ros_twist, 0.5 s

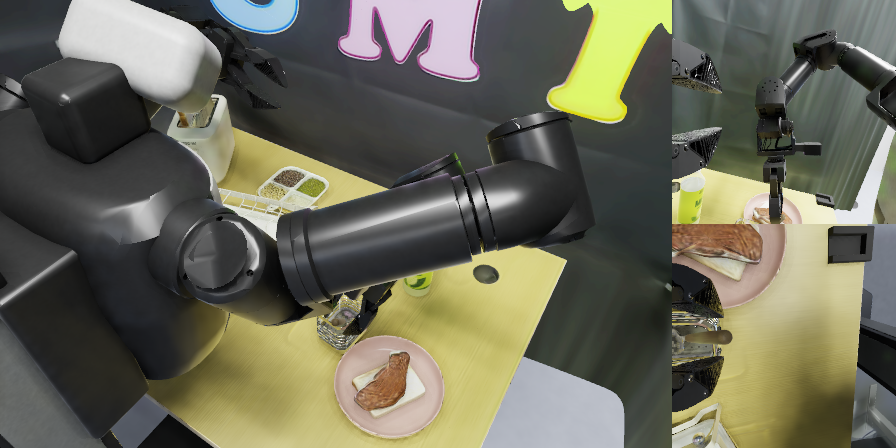R 234 -182 133, -28 32 -91, 12 95 29, 40. L 370 26 477, -14 -96 -24, -24 26 -94, 36. Camera -232 -490 924, 60 40 -69, 55 -84 0

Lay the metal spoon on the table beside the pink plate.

right_twist: {linear: {x: 0.000, y: -0.001, z: 0.000}, angular: {x: 0.02, y: 0.00, z: -0.01}}
right_gripper: {position: 0.000}
left_twist: {linear: {x: 0.000, y: 0.000, z: 0.000}, angular: {x: 0.00, y: 0.00, z: 0.00}}
left_gripper: {position: 0.036}
